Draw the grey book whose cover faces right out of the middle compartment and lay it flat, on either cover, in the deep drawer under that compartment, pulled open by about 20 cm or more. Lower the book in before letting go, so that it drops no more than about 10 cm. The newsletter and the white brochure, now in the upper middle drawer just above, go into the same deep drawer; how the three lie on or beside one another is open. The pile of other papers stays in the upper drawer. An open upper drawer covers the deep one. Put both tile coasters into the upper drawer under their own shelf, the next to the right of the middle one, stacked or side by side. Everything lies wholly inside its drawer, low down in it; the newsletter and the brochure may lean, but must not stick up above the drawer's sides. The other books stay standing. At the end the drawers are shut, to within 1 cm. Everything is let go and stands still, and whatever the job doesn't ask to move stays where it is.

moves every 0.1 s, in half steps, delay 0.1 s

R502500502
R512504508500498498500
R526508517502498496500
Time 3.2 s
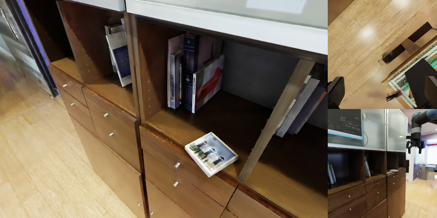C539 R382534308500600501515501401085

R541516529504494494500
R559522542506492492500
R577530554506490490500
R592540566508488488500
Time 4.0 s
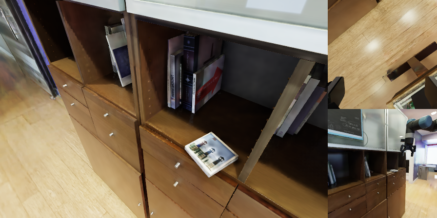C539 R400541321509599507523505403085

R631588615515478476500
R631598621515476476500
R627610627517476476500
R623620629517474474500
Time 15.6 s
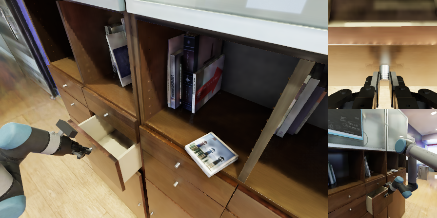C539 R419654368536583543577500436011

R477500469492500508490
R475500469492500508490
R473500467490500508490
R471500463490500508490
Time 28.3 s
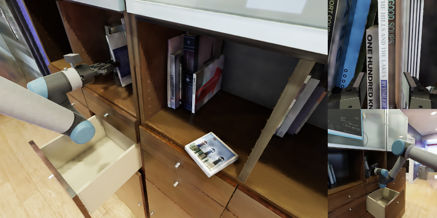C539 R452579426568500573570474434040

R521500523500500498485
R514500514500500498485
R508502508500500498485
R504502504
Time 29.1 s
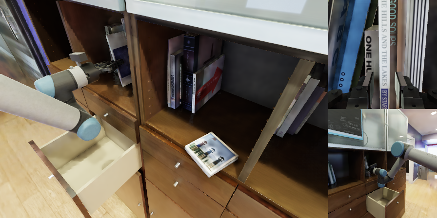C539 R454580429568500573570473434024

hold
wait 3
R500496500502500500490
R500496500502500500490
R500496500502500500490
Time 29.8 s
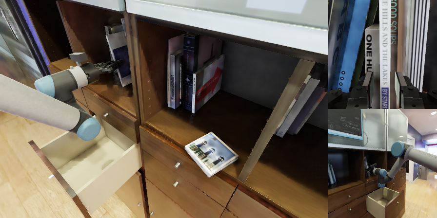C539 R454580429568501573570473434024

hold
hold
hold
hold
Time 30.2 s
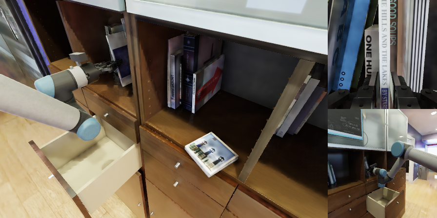C539 R454579429568500573570474434014

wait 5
R500500500498500500486
R500500500498500500486
R500500500498500500486
hold
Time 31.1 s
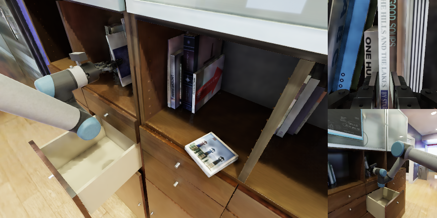C539 R454579429568500573570474434009

R500504498500500500491
R500504498500500500491
R500504498500500500491
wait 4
R494500492
R486496486
R479496477
R475494471
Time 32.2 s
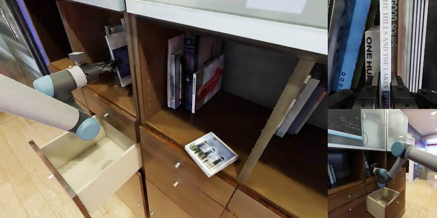C539 R453579428568500573570473434009

R471494467
R469494465
R467494465
R471494467
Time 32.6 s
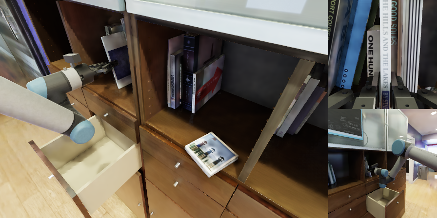C539 R449579424568500573570473434009

R471494467
R471492467
R469492467
R469492465
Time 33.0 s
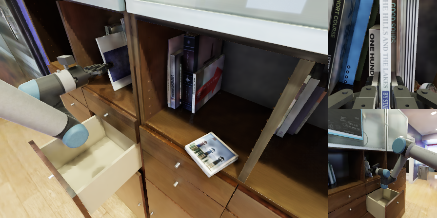C539 R446579420568501573570473434009

R467492465
R467492465
R467490465
R475490471
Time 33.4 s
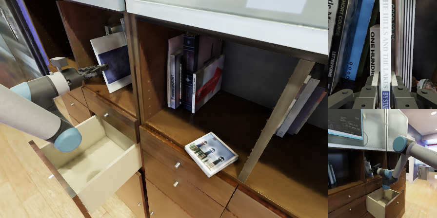C539 R442579415568501573570473434009

R473490471
R473490471
R471490469
R469490467
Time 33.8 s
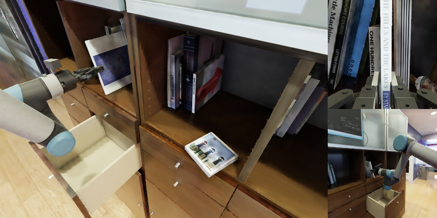C539 R438579412568501573570473434009

R467490465
R469490465
R469490467
R477490475
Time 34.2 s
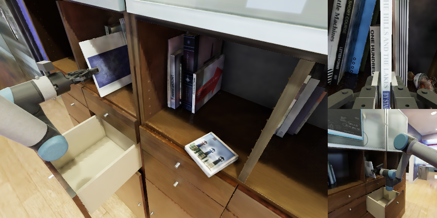C539 R434579408568501573571473434009

R479490477
R481490477
R481490479
R481490479
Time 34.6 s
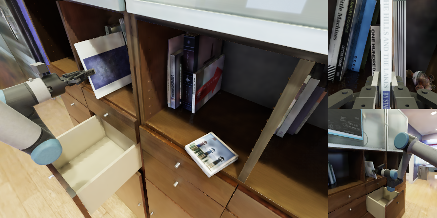C539 R432579405568501573571473434009

R482490482
R482490482
R484490484
R486490486
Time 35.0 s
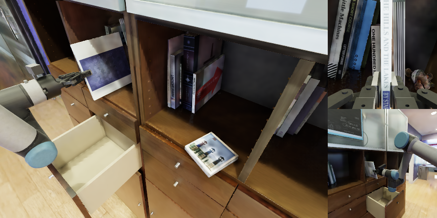C539 R430579402568501573571473434009

R488490488
R488490488
R490490490
R490490490
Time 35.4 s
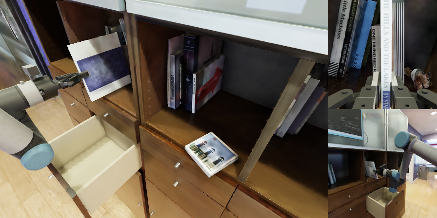C539 R428579401568501573571473434009

R492490492
R492490492
R494490494
R494490494
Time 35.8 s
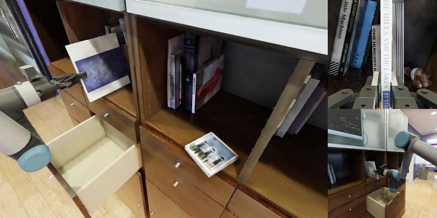C539 R427579400568501573571473434009

R494490494
R496490494
R496490496
R496492496
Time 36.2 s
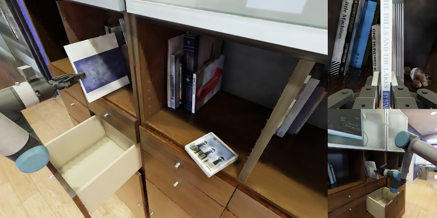C539 R426578399568501573571473434009

R496492496
R494492494
R494492494
R494490494
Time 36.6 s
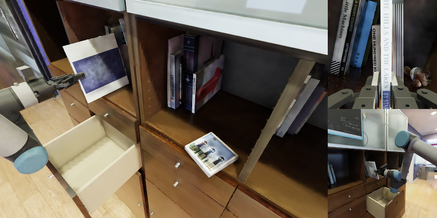C539 R426579398568501573571473434009

R496490496
R498490498
R500490500
R500492500
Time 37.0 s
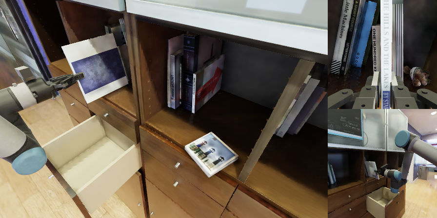C539 R425578398568501573570473434009

R500492500
R500494500
hold
hold
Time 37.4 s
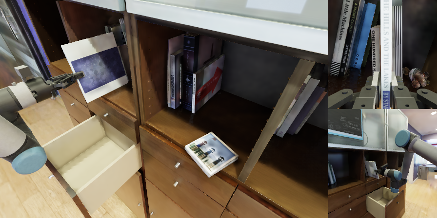C539 R425577398568500573570473434009

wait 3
R500498500498500500491
R504490496492500498491
R506478490482498494491
R511464480470498489491
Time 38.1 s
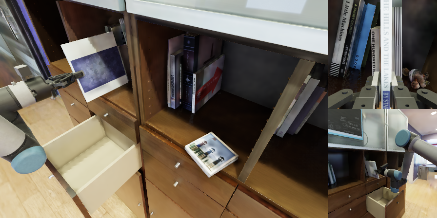C539 R425576397568501573570472435009

R513450468456496485491
R511440454444496483491
R508432440435492478491
R498430424427488476491
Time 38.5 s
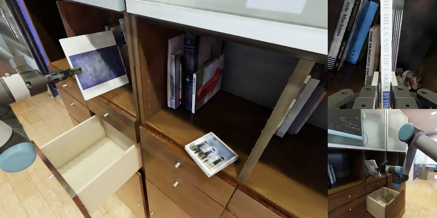C539 R426570394568510573569456442009

R486432410423484476491
R471438395419480476491
R453448381417476476491
R435460372417472476491
